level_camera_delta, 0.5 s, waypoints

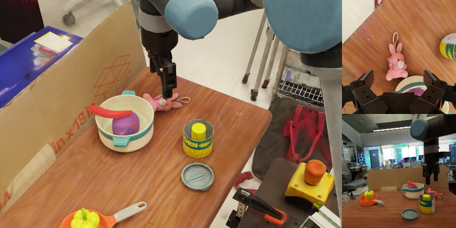R -23 644 728, 0 100 0, 31 0 -95, 85. Camera 730, 0 72 70, 100 0 0

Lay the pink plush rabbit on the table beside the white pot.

R500495501501500500501
